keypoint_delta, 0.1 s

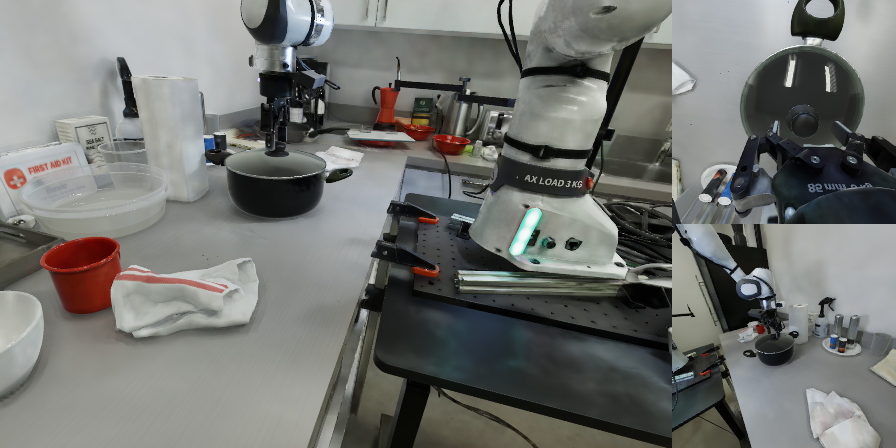R -130 205 814, 1 100 0, -16 0 -99, 89. Camera 352, 3 45 89, 100 -7 0

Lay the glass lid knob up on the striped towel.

R500500499494500460507500539
